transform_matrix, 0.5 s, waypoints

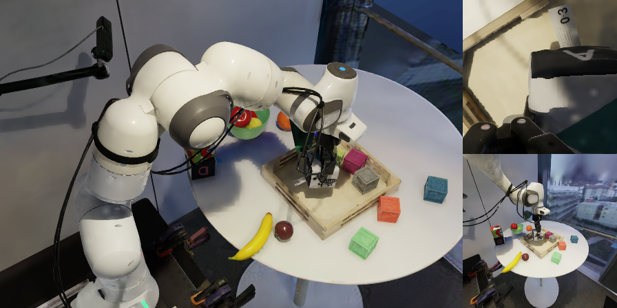R 603 -24 127, -2 2 -100, 53 85 0, 70. Camera -116 -624 1194, 38 55 -75, 82 -57 0
matrix: -0.850 0.527 -0.021 0.603 0.526 0.850 0.015 -0.024 0.026 0.002 -1.000 0.127; gripper: 0.070

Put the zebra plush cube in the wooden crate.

matrix: -0.858 0.514 -0.002 0.616 0.514 0.858 -0.002 -0.030 0.001 -0.003 -1.000 0.079; gripper: 0.031
